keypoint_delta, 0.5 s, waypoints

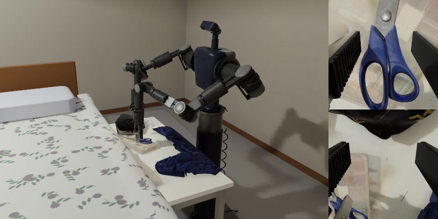R -183 747 1896, -3 100 -4, 73 5 69, 61. L -156 827 1722, -1 100 0, 32 0 95, 49. Camera 879, 0 34 94, 100 0 0

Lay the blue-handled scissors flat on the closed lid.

R502502498503499503497499497 L514453497501501503498500494
